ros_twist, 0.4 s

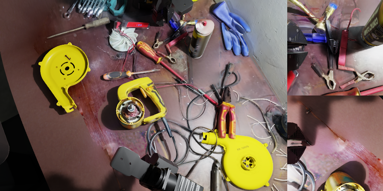R 283 -258 43, -16 27 -95, 84 55 1, 12. L 603 151 23, 13 1 -99, -99 -4 -13, 18. Camera 275 -280 778, 15 27 -95, 87 -49 0

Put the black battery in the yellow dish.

right_twist: {linear: {x: 0.000, y: -0.002, z: -0.002}, angular: {x: 0.00, y: 0.00, z: -0.01}}
right_gripper: {position: 0.011}
left_twist: {linear: {x: -0.004, y: -0.002, z: 0.020}, angular: {x: 0.00, y: 0.00, z: 0.00}}
left_gripper: {position: 0.000}
